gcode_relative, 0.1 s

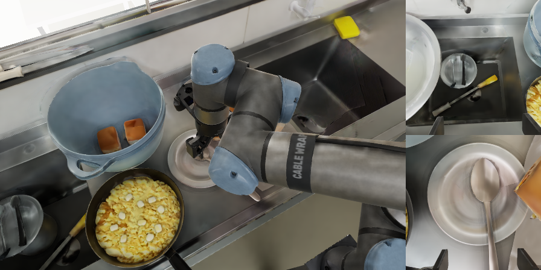R 443 -176 172, 0 -2 -100, 22 -97 2, 78. L 379 407 432, 47 -1 -88, -1 -100 1, 88. Camera 152 5 798, 46 -24 -86, -47 -88 0

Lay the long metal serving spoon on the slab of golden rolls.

T1 G91 G1 X-2.0 Y-2.0 Z-2.0 A0.1 B0.1 C0.2 S77.4
T2 G91 G1 X0.0 Y0.0 Z0.0 A0.0 B0.0 C0.0 S87.6
